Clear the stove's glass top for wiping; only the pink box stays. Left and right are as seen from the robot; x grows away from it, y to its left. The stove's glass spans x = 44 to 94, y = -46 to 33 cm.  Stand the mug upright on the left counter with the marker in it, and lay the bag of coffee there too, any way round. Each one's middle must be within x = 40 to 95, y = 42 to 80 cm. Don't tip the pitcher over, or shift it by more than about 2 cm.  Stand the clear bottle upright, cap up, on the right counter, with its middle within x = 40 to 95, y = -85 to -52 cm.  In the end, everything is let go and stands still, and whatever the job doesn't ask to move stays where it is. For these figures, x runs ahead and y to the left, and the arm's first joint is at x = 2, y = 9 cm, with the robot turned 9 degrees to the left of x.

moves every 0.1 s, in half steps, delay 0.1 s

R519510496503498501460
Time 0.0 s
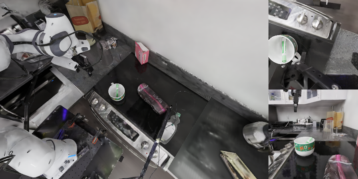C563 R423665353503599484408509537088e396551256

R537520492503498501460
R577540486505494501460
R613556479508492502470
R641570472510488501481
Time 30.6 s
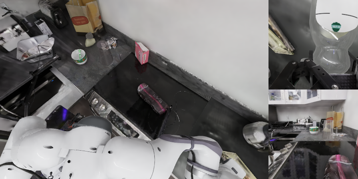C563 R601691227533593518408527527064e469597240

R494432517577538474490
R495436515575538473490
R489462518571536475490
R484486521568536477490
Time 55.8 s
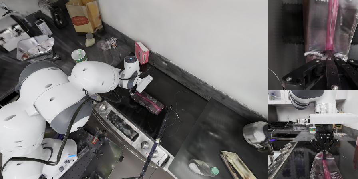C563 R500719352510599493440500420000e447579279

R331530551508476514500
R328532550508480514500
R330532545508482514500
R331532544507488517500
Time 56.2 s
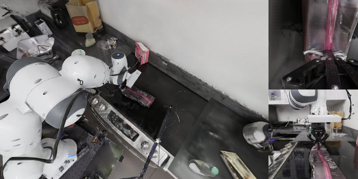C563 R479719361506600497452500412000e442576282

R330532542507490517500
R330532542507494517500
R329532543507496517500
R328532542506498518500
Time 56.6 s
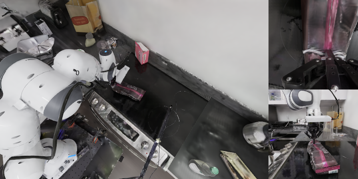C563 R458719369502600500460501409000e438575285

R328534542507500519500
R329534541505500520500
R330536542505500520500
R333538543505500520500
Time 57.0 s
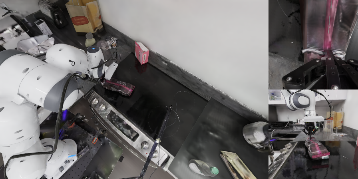C563 R435718376497600502464501407000e434575289

R332540546505502520500
R332542546505502520500
R332542546505502520500
R332542546503502521500
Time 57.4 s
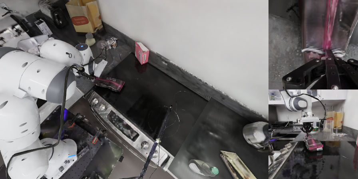C563 R413719383491600505467502405000e430576294

R335540551502504520500
R340534555504504519500
R339534553501504518500
R338534552500498516500
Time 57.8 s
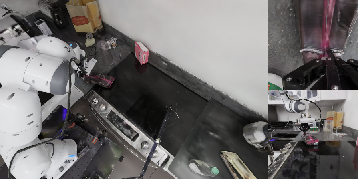C563 R391720389486599506470502405000e425580301

R340532551498494513500
R355534544497492511500
R370534538496492509500
R400534530495494507500
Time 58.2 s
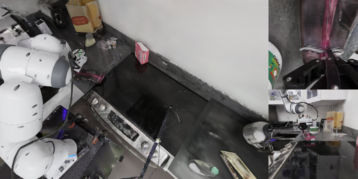C563 R369720395482598507477503403000e419584307

R423534523496498505500
R451534515496500505500
R471534510495504503500
R484534505495504503500
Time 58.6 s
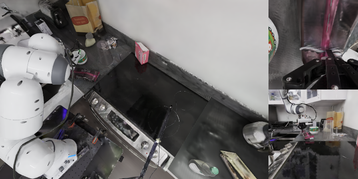C563 R361720398481598506480502402000e415586310

R488532503495506503500
R488532503495506503500
R488532503495506503500
R488532503495506503500
R488532503495506503500
R488510503495506503500
R488488503495506503500
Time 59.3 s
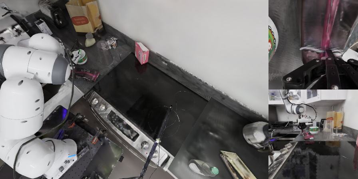C563 R361720398481598506480502402000e415586310

R491458501495506503540
R492430498498506504540
R506398487498506504540
R519376473498504501540
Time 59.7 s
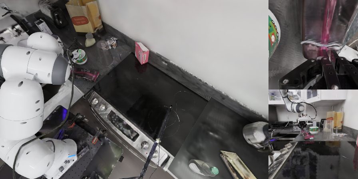C563 R360712399480598505479501402023e416583307

R523374464497502499540
R522382462497502499540
R515408466497502499540
R507432473497502499535
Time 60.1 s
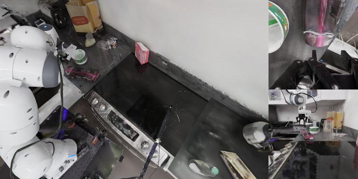C563 R363694397480598505479501402062e417574299

R504464479498500501526
R500484484498500501516
R499498487499500503506
R498502489
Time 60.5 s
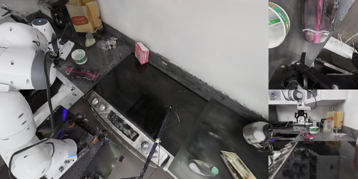C563 R363689395481598505479501402088e415570295

R499502491
R499500494
hold
hold
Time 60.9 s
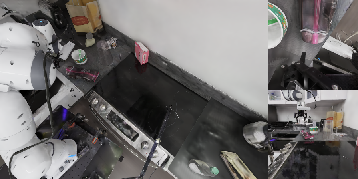C563 R363689394480598504479499402088e415570294

hold
hold
hold
hold
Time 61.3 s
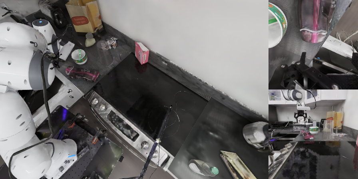C563 R363689394480598504479500402088e415569294

hold
hold
hold
hold
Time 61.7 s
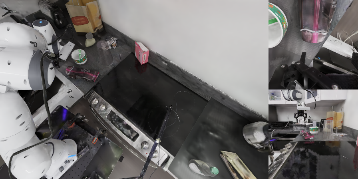C563 R363689394480598505479500402088e415569294

hold
hold
hold
hold
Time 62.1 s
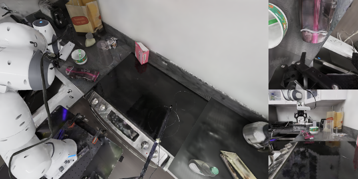C563 R363689394480598505479500402088e415569294

hold
hold
hold
hold
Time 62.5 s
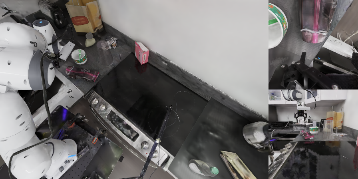C563 R363689394480598505479500402088e415569294

hold
hold
hold
hold
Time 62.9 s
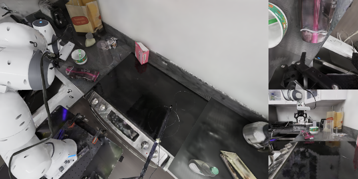C563 R363689394480598505479500402088e415569294

done
